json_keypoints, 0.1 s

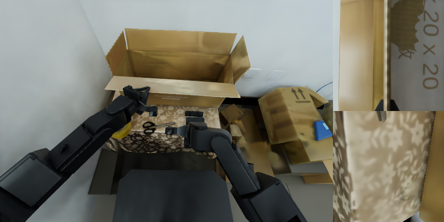R 439 -70 122, 56 0 -83, 83 -2 56, 94. L 550 109 232, 84 -49 -23, -26 1 -97, 4. Base. Camera 214 26 653, 49 1 -87, 1 -100 -1
{"right": {"points": [371.8, -69.9, 221.1, 391.4, -68.7, 89.8, 486.0, -71.0, 153.3]}, "left": {"points": [448.9, 168.3, 259.9, 546.5, 109.3, 220.7, 552.7, 109.0, 243.8]}, "base": [0.0, 0.0, 0.000]}

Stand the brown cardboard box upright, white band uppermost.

{"right": {"points": [369.3, -70.1, 219.3, 387.6, -68.8, 87.5, 483.4, -71.2, 150.9]}, "left": {"points": [448.9, 171.6, 256.4, 546.5, 112.4, 217.7, 551.8, 112.0, 237.0]}}
